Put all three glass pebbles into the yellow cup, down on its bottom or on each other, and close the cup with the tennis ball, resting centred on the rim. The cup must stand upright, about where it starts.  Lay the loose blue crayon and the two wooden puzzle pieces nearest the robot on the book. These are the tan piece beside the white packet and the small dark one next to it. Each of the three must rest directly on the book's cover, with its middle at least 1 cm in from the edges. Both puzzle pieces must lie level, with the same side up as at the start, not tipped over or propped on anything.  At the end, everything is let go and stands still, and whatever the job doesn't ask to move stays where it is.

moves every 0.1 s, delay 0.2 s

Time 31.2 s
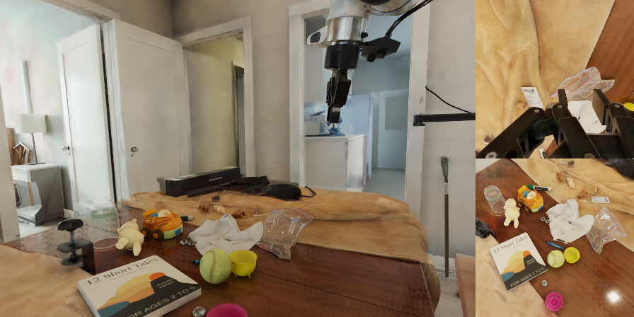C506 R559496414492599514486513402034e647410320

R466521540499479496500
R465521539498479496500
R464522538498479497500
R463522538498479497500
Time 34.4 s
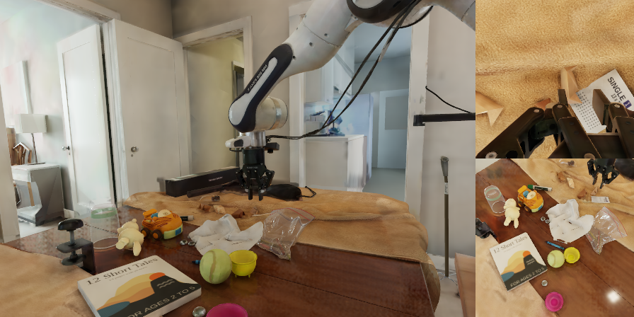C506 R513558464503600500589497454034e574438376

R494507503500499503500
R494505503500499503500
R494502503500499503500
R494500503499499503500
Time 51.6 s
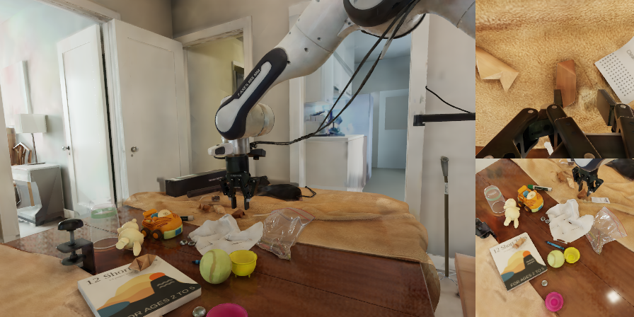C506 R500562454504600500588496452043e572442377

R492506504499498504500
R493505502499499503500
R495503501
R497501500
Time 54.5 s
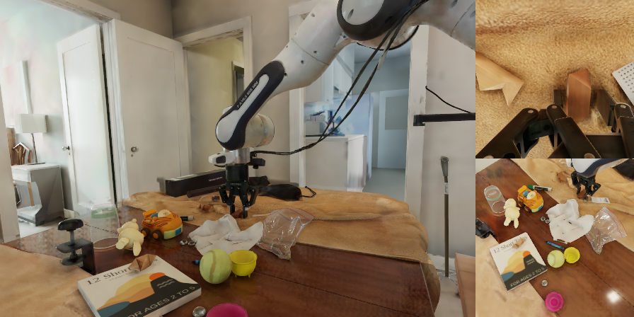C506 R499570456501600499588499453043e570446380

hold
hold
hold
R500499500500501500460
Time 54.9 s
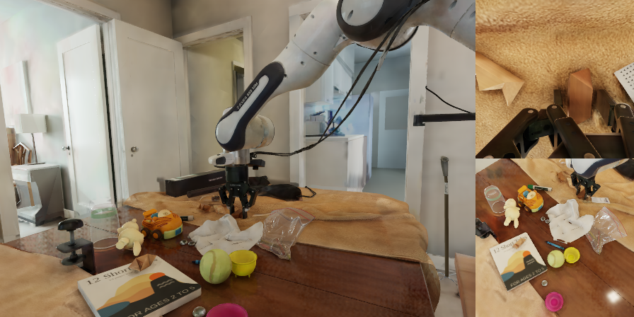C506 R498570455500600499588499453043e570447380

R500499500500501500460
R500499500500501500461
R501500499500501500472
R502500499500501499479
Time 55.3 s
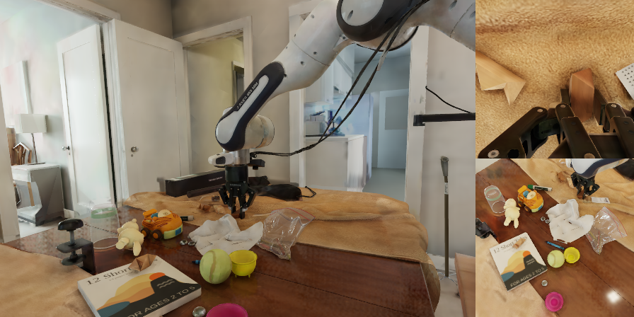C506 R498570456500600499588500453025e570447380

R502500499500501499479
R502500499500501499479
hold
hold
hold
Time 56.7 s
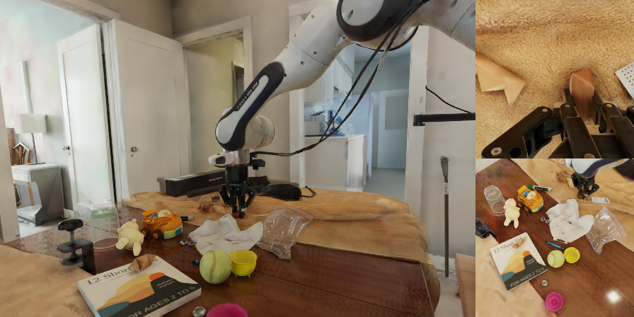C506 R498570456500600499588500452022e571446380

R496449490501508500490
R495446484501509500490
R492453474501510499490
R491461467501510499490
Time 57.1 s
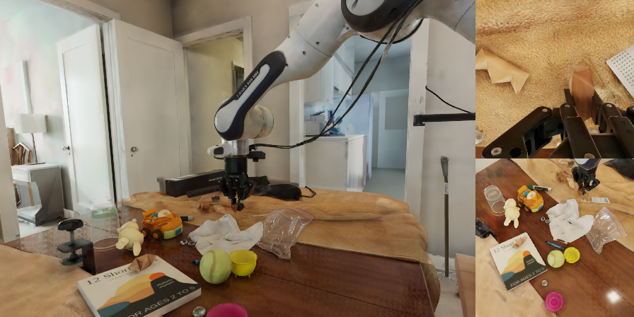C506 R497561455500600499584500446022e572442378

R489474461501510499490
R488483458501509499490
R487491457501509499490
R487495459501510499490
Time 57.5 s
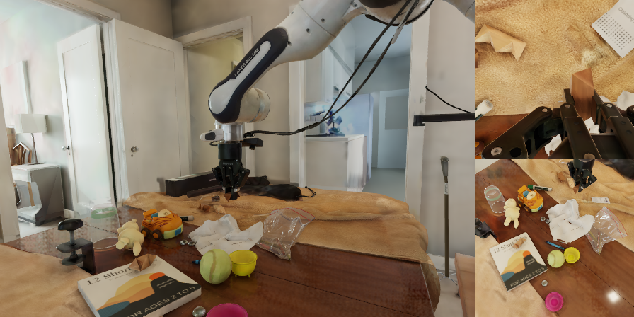C506 R493551445500600498578499438022e573436372

R486497461502510500490
R485497462503510501490
R484497463503510501490
R483496463503510501490
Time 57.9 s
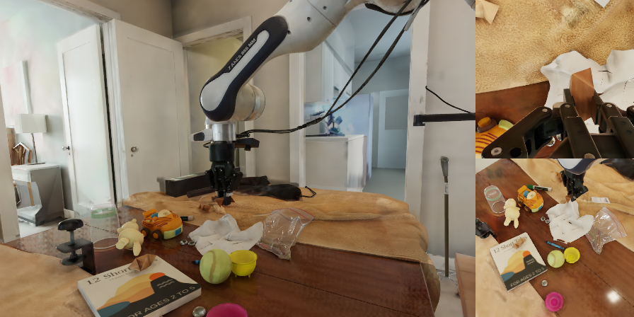C506 R488552431501600497572497430022e572433366

R482496463503510501490
R482496464504510502490
R482496464504509502490
R482496464504509502490
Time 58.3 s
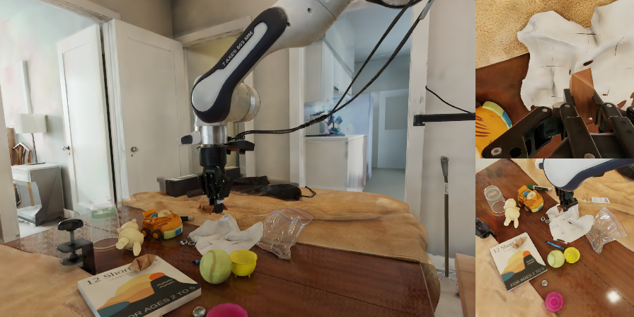C506 R483553418502600496564496423022e570431361

R482496464503509501490
R481496464503510501490
R481496465503510502490
R480497464503510502490
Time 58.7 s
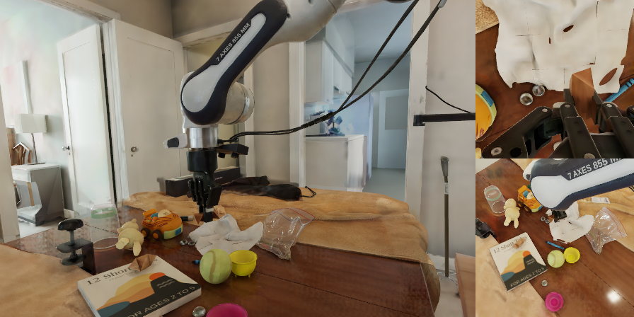C506 R478554405502600497556496417022e569430356

R480497464503510502490
R479497464503509502490
R478497464503509502490
R478498464503509502490
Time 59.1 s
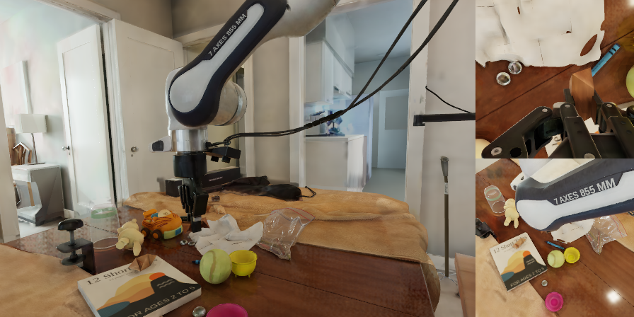C506 R473555392502600497547496412022e567430352

R477500464503510502490
R476503464503510502490
R476508466503510502490
R476512469503509502490
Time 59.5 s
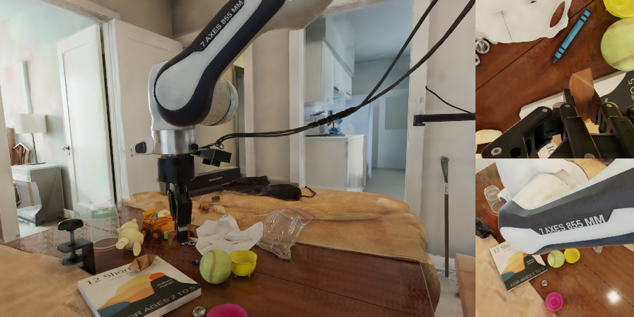C506 R468555379502600497538496408022e565430347

R478511480503506503490
R480515488503505503490
R481516494503505503490
R482516497503505502490
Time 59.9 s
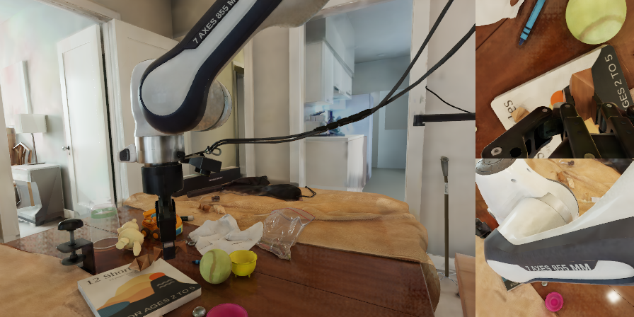C506 R465558368502600497530497405022e563432343

R482515498503504502490
R482512499502503502490
R483510501502502503490
R484509503502501503490
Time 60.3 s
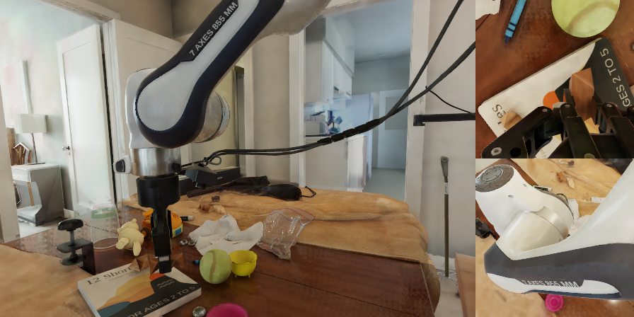C506 R464562365503600498525497403022e561434342

R485509504502501503490
R485509504502501503490
R485509504502501503490
R485507503502500503490
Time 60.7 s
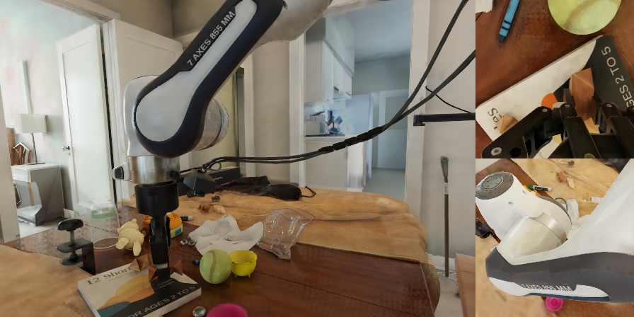C506 R463565364502600498523497403022e559436342

R485504503502500503490
R485501503502500502490
R485500503
R486499503
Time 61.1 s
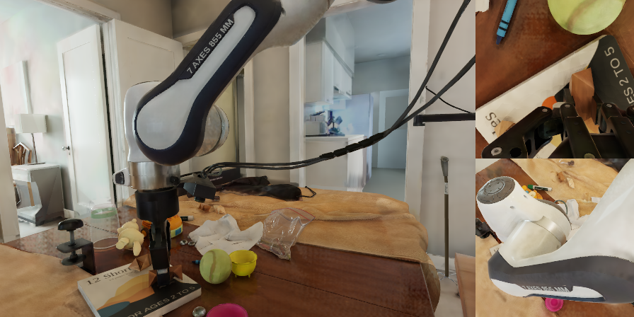C506 R463567364502600498523498403022e559437342

R487500504
R489500504
R493501504
R496501503
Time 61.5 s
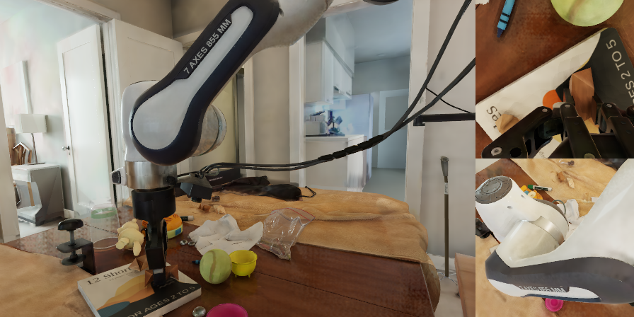C506 R461567364501600499522498403022e558437342

R499501502
hold
hold
hold
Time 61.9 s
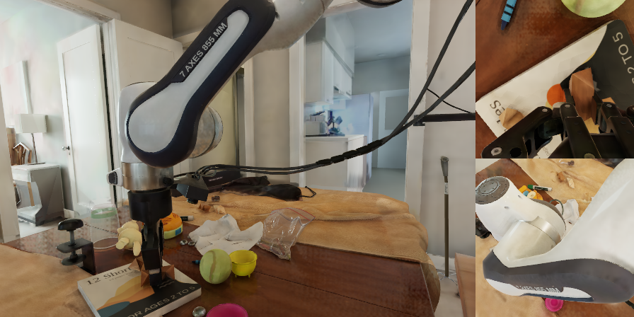C506 R459567365501600500523499403022e557439342

hold
hold
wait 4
R501499499500500500521
R501499499500500500521
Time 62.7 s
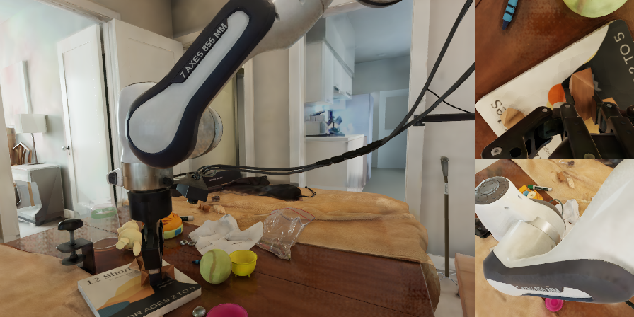C506 R459567365500600500523500403022e557439342

R501499499500500500521
R501499499500500500512
R502491499
R503483499
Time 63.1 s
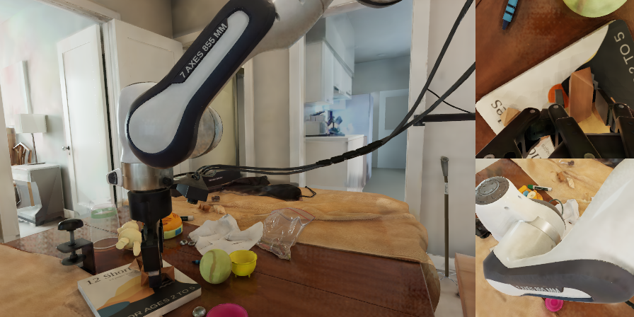C506 R459567365500600500523500403042e557439342

R503471501500501500500
R505461502499503500500
R515465512499508499500
R525473522499513498500
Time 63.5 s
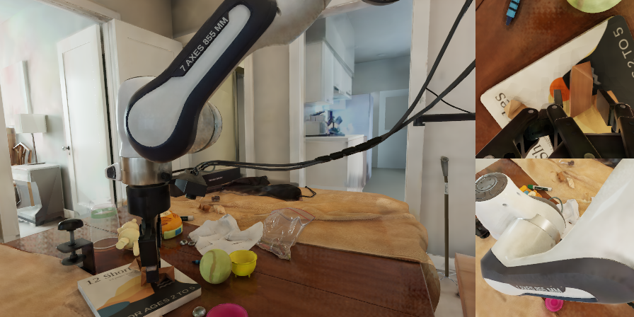C506 R458564366499600501522501402043e558437341

R533488530499516498477
R537500533498518498477
R536509533497518498480
R531512530497518499491
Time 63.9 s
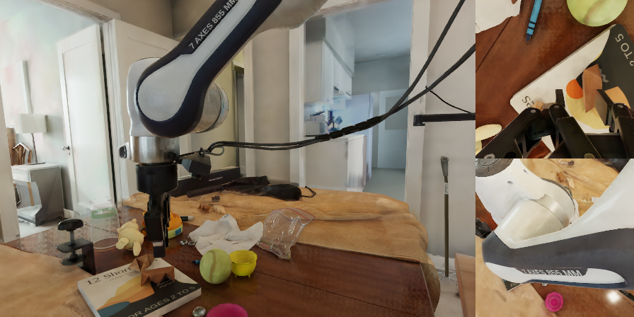C506 R462557373499600502510502401034e562432342

R522510520497514500500
R516511514497512501500
R512511508496510502500
R510511507496510502500
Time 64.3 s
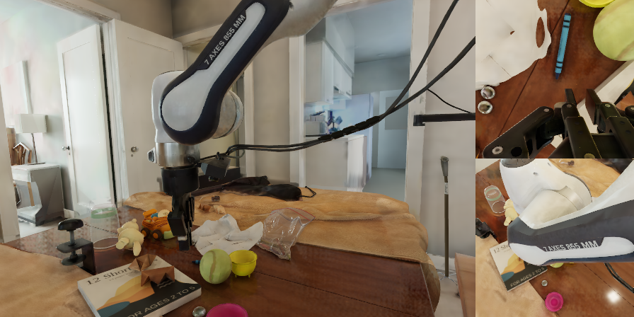C506 R471560383502600503495503400019e564431345

R509511507497509502500
R506510506497507501500
R504510503497506501500
R501511500497505501500
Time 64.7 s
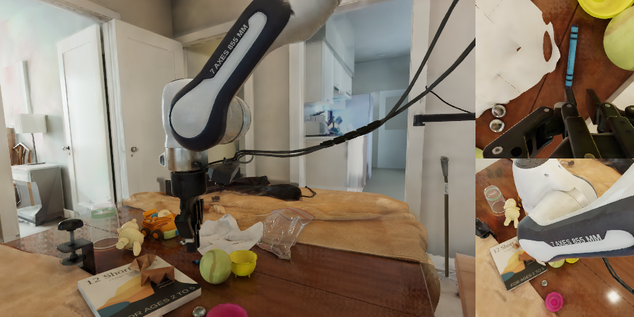C506 R474563386501600503487503401019e564431346

R500513500497504502500
R499514500497504501500
R499515500497503501500
R499512500497503501500
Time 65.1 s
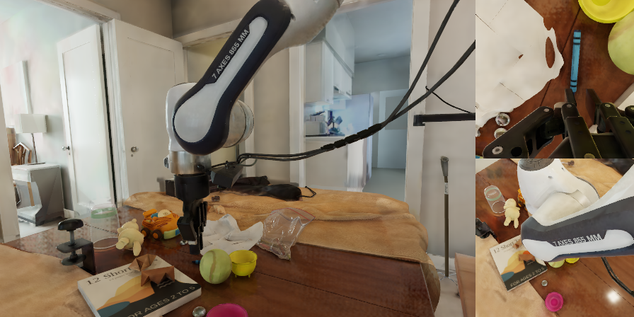C506 R475565387501600502483503401019e564432346

R498509500497502501500
R497506500497502501500
R497504500497502502500
R497503499497502502500
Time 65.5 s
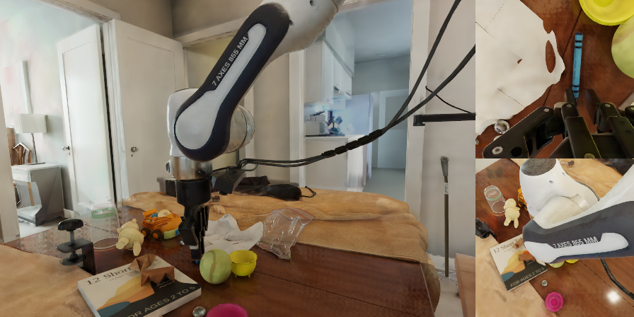C506 R476567387501600502482503402019e563433346

R497503499497502501500
R498504499
R498503499
R497502499
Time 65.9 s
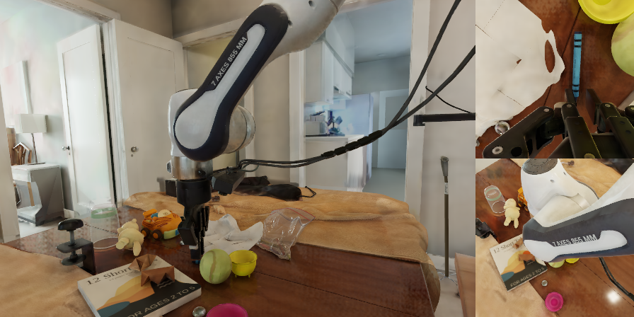C506 R476567387501600501480501402019e563433347

R497501499
R497500500
R498499500
hold
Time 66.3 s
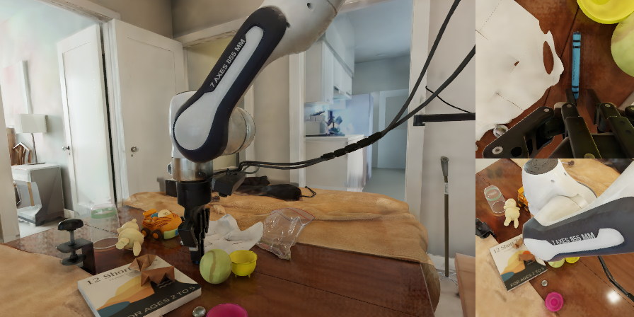C506 R476568387500600500479500402019e562433347

hold
hold
hold
hold
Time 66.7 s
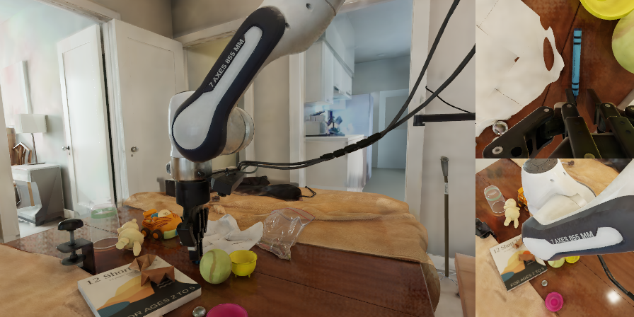C506 R475568387500600500480500402019e562434347

R501504500500500500513
R500506501500499500513
R499509501500499500510
R498508502
R498508501
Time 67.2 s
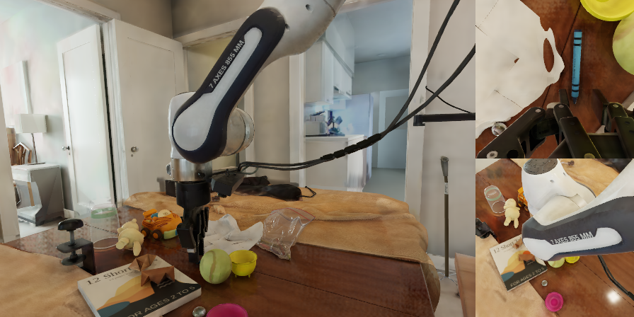C506 R475569387500600500481500402032e562434347

R499508501
R500506500
R500504500
R499502501
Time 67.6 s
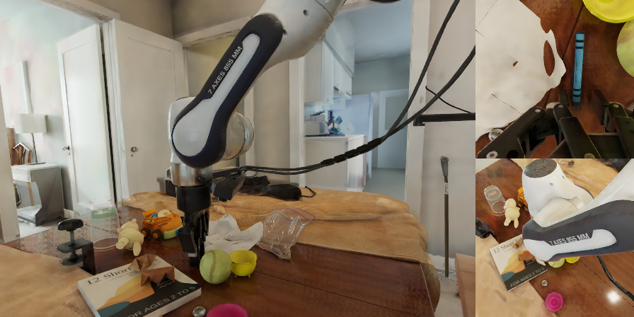C506 R476571387501600499481499402032e561435348

hold
hold
hold
R499500501501500502468
R500500500501500501468
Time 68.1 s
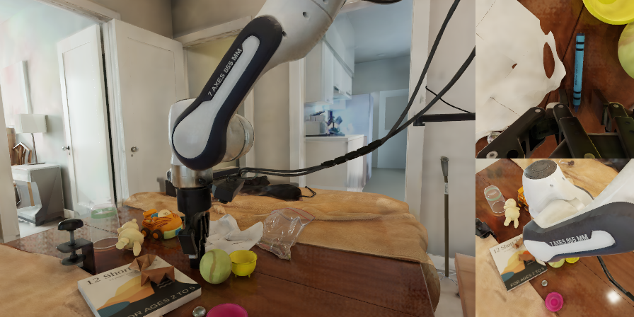C506 R476572387501600499481499402032e561436348

R501501500500500501472
R502501499500500500483
R502500499500500500493
R502500499500500500494
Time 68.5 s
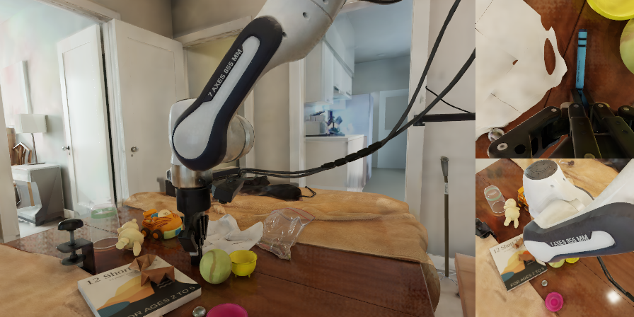C506 R475572388500600500481500402007e561436348

R502500499500500500494
R502500499
R502500499
R502500499
R502500499
R502500499
R502500499
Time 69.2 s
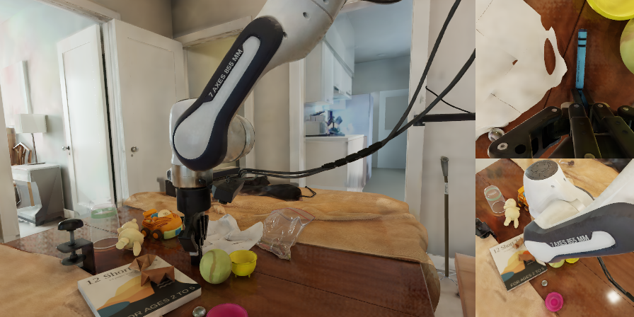C506 R475572388500600500481500402007e561435348

R502500499
R502500499
R503492499
R503484499
R499471497
R494457496
R488450490
R484447484
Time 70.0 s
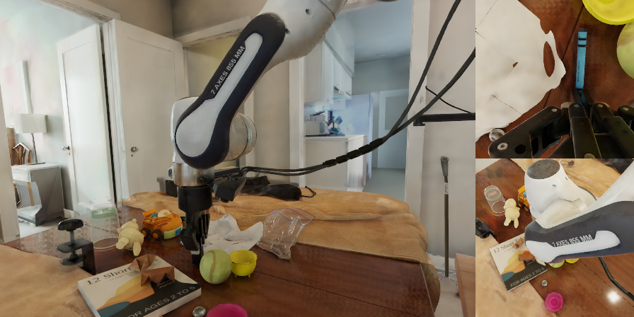C506 R476570387499600500481499402007e562434348

R477455478
R471465473
R466477471502502498494
R463487472503502497494
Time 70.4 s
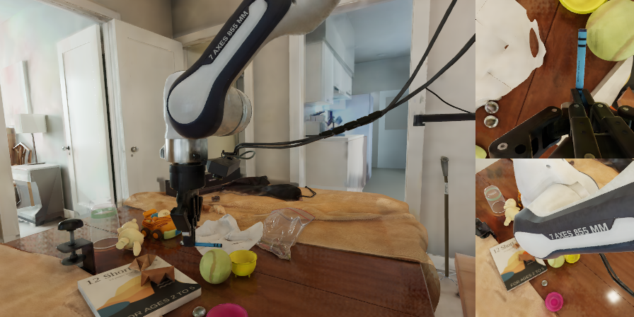C506 R471558382498600497483497402007e566429345

R461493473503502497494
R459498475504502497494
R457503477504502497494
R457505477504502497494
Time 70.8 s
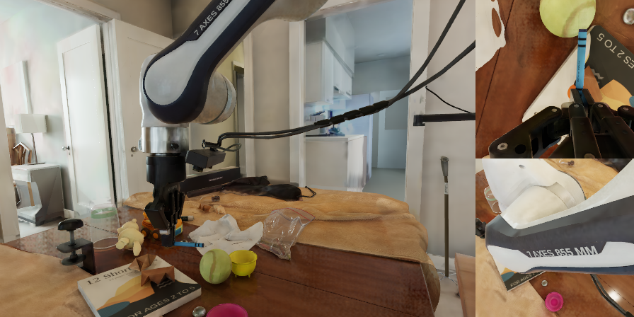C506 R463553371498600496483496402007e564430342

R457511478504502497494
R459514480505503498494
R467512488505503498494
R474516494505502498494
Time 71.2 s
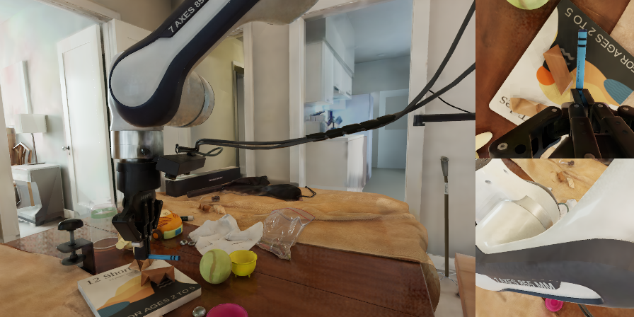C506 R454555361498600496483495401007e559436340

R479516498504502498494
R482516501504502498494
R483514501504502498494
R484510501504502498494
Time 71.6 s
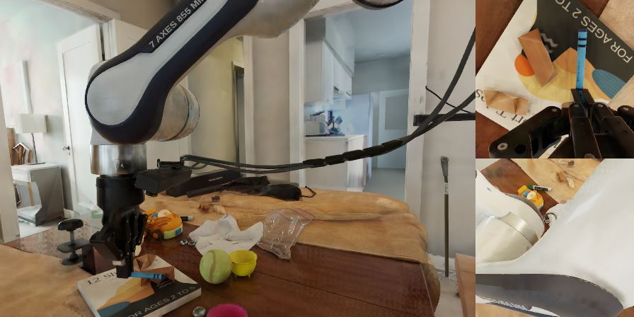C506 R449560357498600496483496401007e555441338

R486508502504502499494
R488507503504503499494
R489507504504503499494
R489507504504502499494
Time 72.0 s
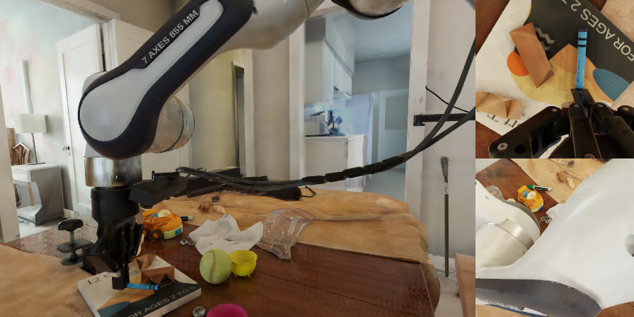C506 R447565356499600496483496401007e552445338

R489508504504502499494
R489506504504502500494
R489503504504502500494
R488500505504502500494
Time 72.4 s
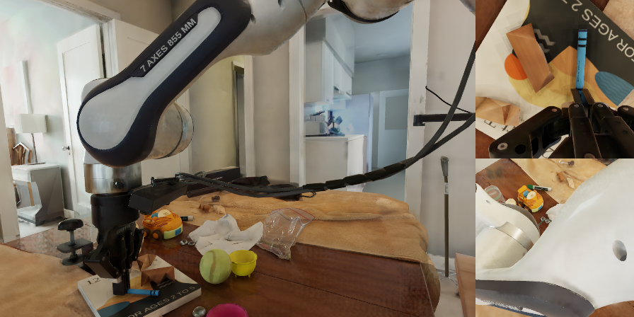C506 R447567356500600496483496402007e552446338

R488499505504502500494
R488499505504502500494
R489499505504502500494
R490499504504502500494
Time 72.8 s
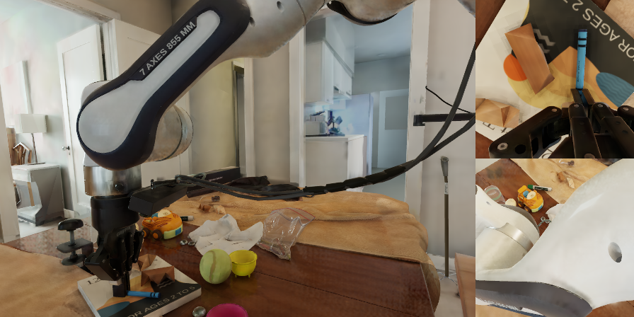C506 R447568356500600496483496402007e551447338

R493499502503501500494
R497499501
hold
R502499501
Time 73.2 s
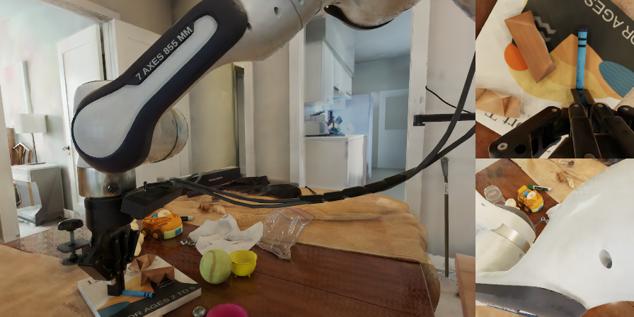C506 R444568356499600499481499402007e550449338

R503499502
R502499501
R502499501
hold
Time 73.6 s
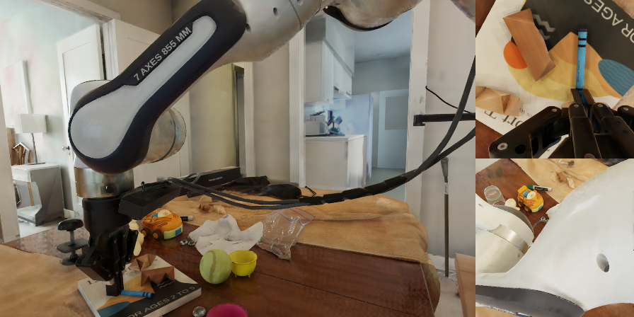C506 R444568357500600500481500402007e550449338

hold
hold
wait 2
R501499499500500500524
R501499499500500500524
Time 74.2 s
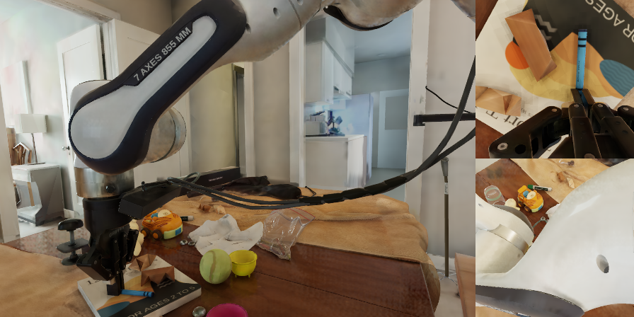C506 R444568357500600500481500402007e550449338

R501499499500500500522
R501499500500500500511
R502491500500501500500
R502483501
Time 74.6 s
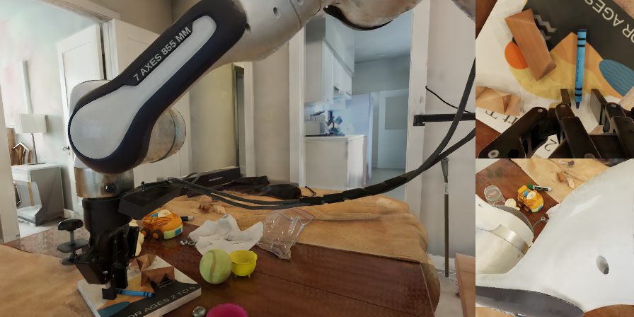C506 R444568357500600500481500402030e550449338

R504472508499504500500
R507464516499507500500
R511468527499509500500
R514475535499510500500
